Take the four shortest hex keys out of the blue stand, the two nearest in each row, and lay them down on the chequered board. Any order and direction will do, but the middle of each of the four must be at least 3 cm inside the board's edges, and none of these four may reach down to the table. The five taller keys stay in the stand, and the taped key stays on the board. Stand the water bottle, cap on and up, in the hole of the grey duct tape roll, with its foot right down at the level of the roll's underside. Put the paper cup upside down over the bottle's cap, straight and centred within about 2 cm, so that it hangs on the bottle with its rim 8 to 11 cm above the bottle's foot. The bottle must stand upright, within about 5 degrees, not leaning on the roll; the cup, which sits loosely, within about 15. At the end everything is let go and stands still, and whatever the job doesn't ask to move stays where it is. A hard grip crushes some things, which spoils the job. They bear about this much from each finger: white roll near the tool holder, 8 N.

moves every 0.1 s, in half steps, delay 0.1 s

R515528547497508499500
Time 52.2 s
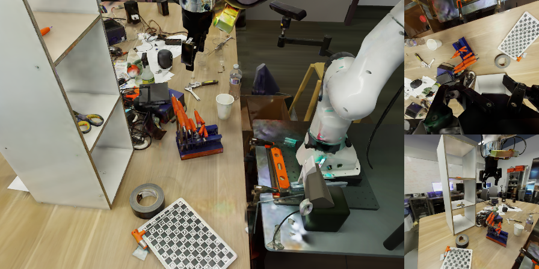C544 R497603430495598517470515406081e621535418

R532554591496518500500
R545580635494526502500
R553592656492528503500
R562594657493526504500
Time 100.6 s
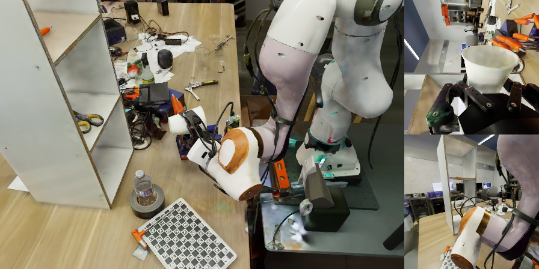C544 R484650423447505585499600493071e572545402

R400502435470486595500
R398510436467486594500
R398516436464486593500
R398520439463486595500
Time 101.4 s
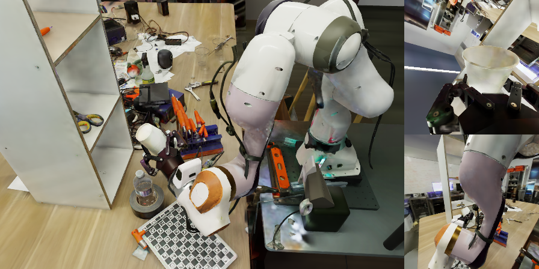C544 R460652406444483581424549457071e554564389

R416534454474488571500
R435542465484490553500
R454542479493494533500
R468536487498494520500
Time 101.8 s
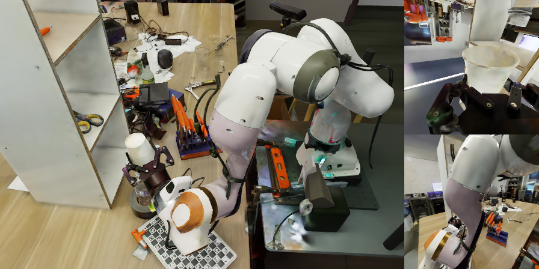C544 R451657400448477582415514450071e547577384

R476520492502496511500
R480504494503496508500
R481494496503496505500
R483490496503496505500
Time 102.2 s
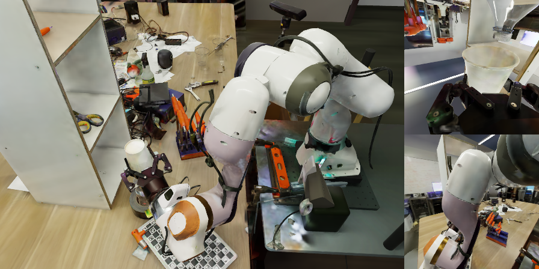C544 R450662399449476582414510449071e545583382

R483492496503496505500
R485492498503496505500
R486494497503496505500
R489498498
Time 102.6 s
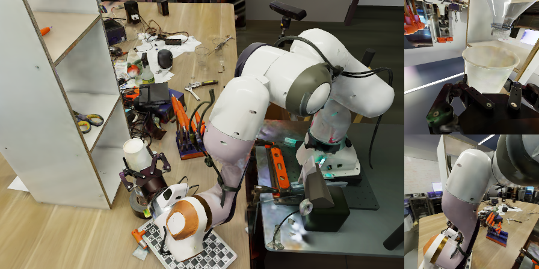C544 R449660399448475582414509449071e545583382

R494504499
R497504499
hold
hold
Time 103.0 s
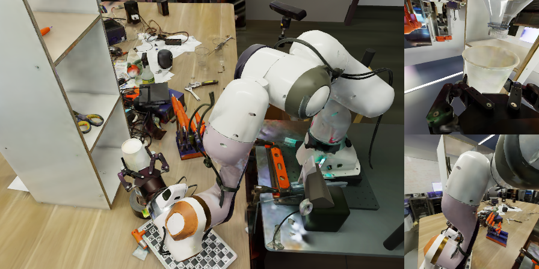C544 R448661399448474581415508448071e544584381

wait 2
R502510499
R502524499
R502540499
R502554499
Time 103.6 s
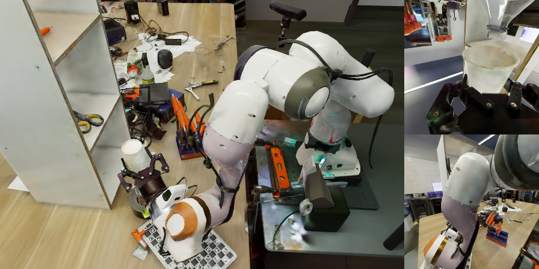C544 R448662398448474581415508448071e544586381

R502568499
R500576500
R499582498
R499584498
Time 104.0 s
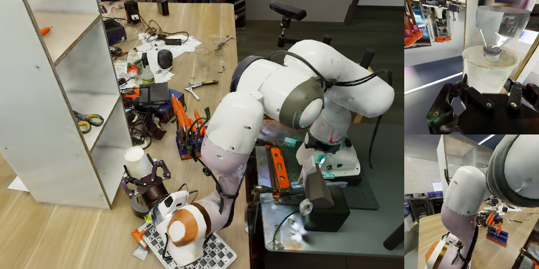C544 R448671398447474581416509447071e542592380

R499582498
R500582500
R500570500
R500558500
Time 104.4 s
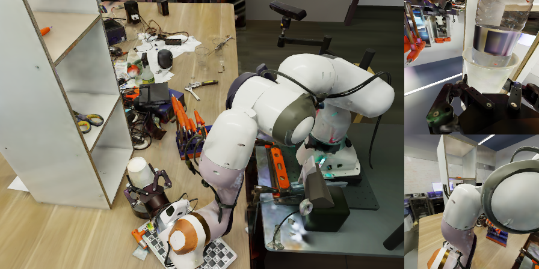C544 R448683398447474580416509447071e541602378

R500544500
R501532502
R501518502
R504510502
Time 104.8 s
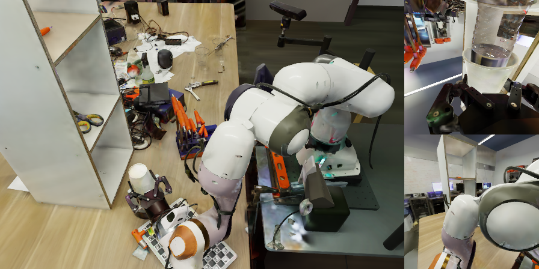C544 R448690398447474580416509447071e540609377

R504504502
R504502502
R505502504500502500510
R507502503499502498510
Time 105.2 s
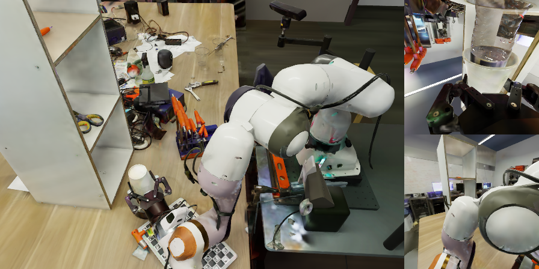C544 R447690398447474580416508447072e540610377

R507502503499502498510
R507502503
R507502503
R507502503
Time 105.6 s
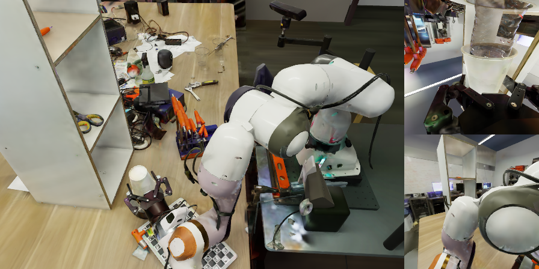C544 R447690398447474580416508447081e540610377

R507502503
R504500502
hold
hold
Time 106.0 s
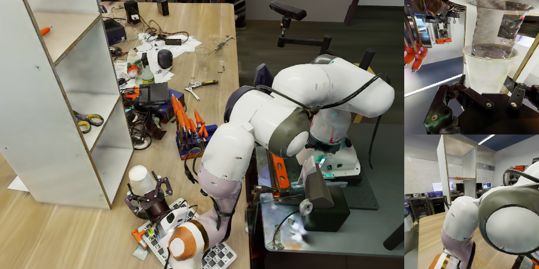C544 R448691398447474581415508448081e540610377

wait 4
R509496487
R517492475
R524484463
R531476455
R534452453
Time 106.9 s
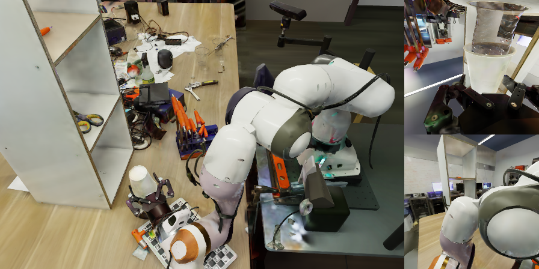C544 R450690395447474581415508447081e541609376

R534430453
R538400462
R541376472
R551372498497506488500
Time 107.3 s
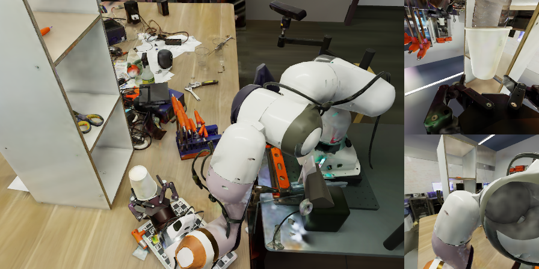C544 R454682388448473581415506447081e544603373

R559376522493512481500
R572412568483526466500
R581448605474538455500
R584482636465546444500
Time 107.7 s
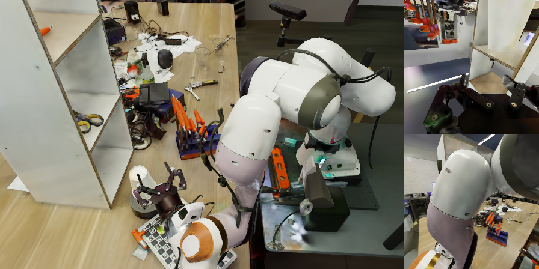C544 R464666391454480587411511456081e548585376

R583498651459550439500
R583504651456550438500
R584504641454550439500
R586502621449548445500
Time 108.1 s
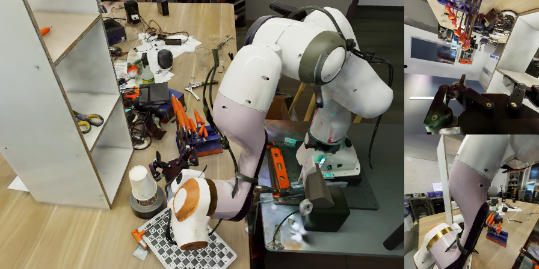C544 R477666413480507598407531478081e550568390

R588502603445546450500
R591502580439542456500
R590500564435542461500
R590500545430540468500
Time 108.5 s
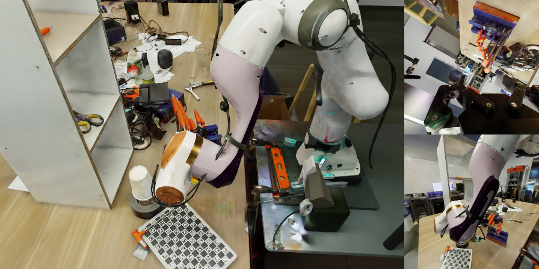C544 R492668429513535593414550493081e554557405

R591498532426540473500
R582496521426538483500
R574494517424538491500
R557492516426536502500
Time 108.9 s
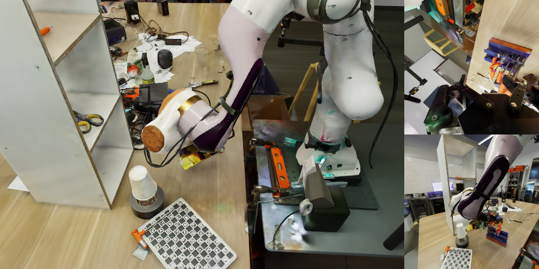C544 R507670435541561568420560494081e563547416

R543492515426536511500
R522490517428536524500
R509488518431538534500
R498486530439538546460
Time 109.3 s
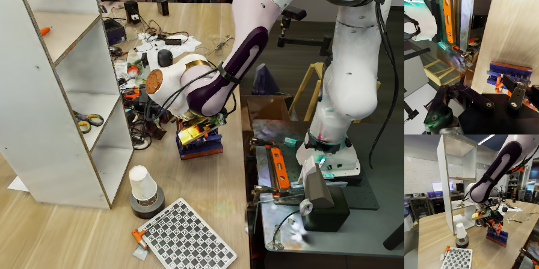C544 R514671435549582529416553492081e575541423

R491484541448540552460
R490484566459540559460
R491482586468542562463
R491482612482544568479
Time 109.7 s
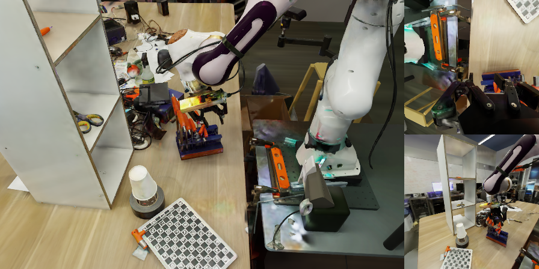C544 R513671441530595494405530503044e588536426

R491480631492546569489
R490490630498540565500
R489498618502536556500
R482522587504524540500
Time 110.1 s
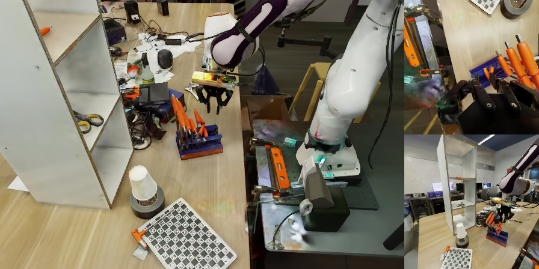C544 R512671459494598483404499528028e599534428

R473540562505514527500
R464562540505502516500
R455580526505496508500
R451594524506494501500
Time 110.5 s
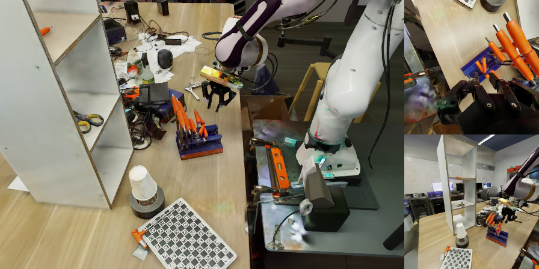C544 R512677467477596485409484539028e597535430

R445598525506492498500
R445578525506492498500
R447560521506490501500
R454534517504490502500
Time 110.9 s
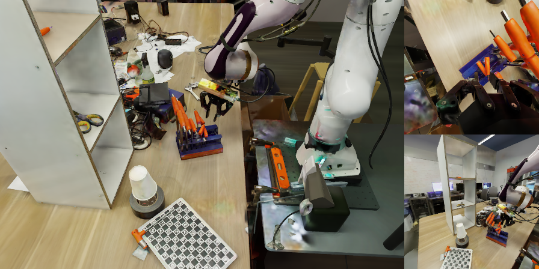C544 R510689468478596486409485540028e583538433

R458512512505490504500
R463500512503492505500
R466494510503492505500
R468494509503492505500
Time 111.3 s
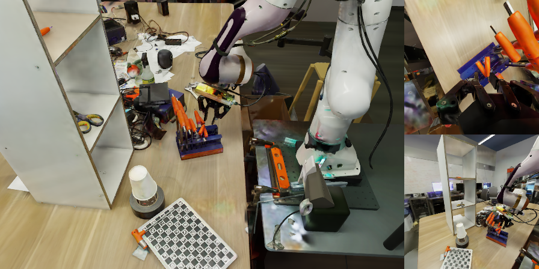C544 R508693469479597486409486539028e577540435

R470494509503492505500
R472496508503494505500
R484500508
R493506507
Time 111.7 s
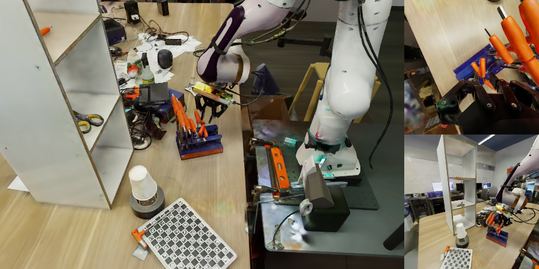C544 R505692469477596486409483537028e577541435

R500506507
R502506503
hold
hold
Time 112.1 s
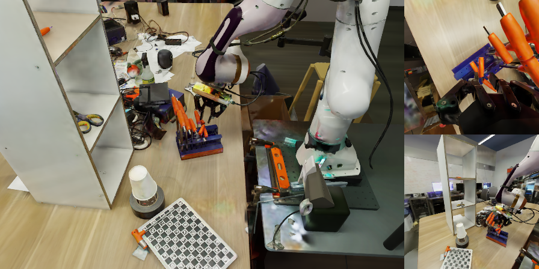C544 R504693470477596487408483536028e576541435

R501496497
R501496497
R502496499
R502496499
R502496499
R502496499
R502496499
R502496499
R502496499
R502496499
R502496499
R502496499
R493514493
R485532488500502500500
R481550486
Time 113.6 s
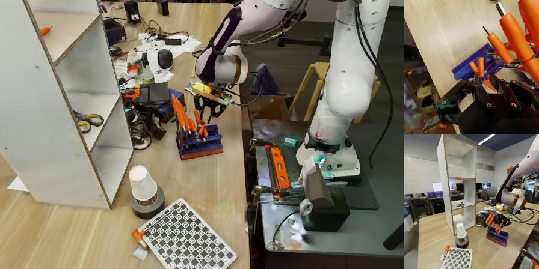C544 R504693470476596487409483537028e575542435

R481568488
R481572496
R482568502
R485552507
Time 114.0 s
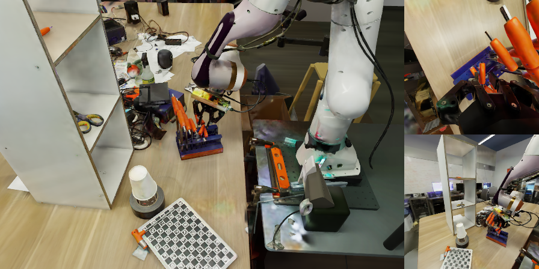C544 R503698467475596487409482537028e571544436

R489536509
R491522508
R492516505
R493514504
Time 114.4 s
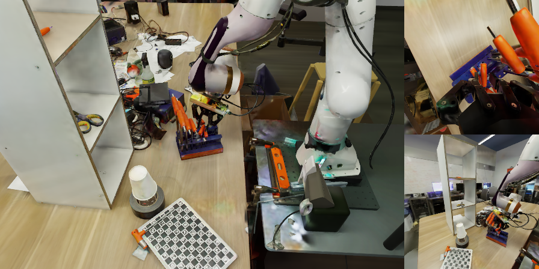C544 R502701467476596487409483538028e567546437

R493514504
R495516503499500498472
R497514502499500498472
R497512502499500498474
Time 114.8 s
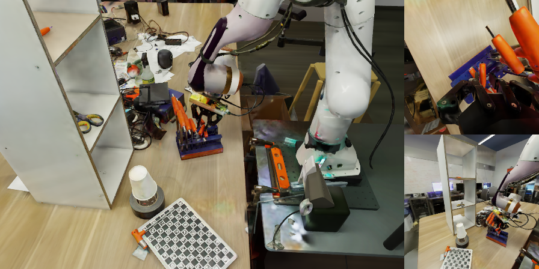C544 R501702468476596487409483537020e566546438

R500508500500500500486
R500508500499500498486
R500508500499500498486
R500508500
